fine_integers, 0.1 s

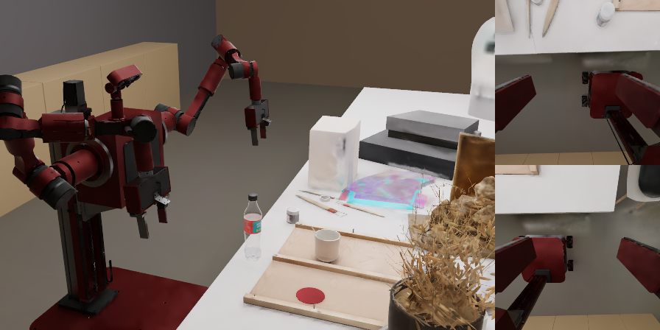R 411 -423 291, 9 0 -100, -1 -100 0, 92. L 414 423 295, 9 1 -100, 0 -100 -1, 91. Base. Head 1 47. Camera 1134 -1595 962, -34 88 -34, 93 36 0
41137,-42321,29147,-31384,100,-1387,9162,41390,42338,29462,-31299,-36,-1450,9149,0,0,0,154,8177

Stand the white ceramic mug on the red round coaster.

41140,-42325,29152,-31397,107,-1376,9150,41389,42334,29462,-31289,-43,-1447,9158,967,-248,0,154,8174
